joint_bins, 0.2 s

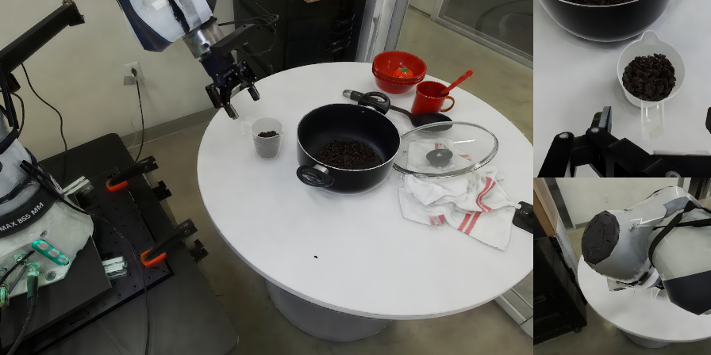R joints 26 33 0 -125 -57 137 -34, 493 141 118, 20 -54 -82, -93 -36 0, 88. Camera 146 -479 646, 36 56 -75, 82 -57 -3

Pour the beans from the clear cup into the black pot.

129 133 127 130 126 130 131 255
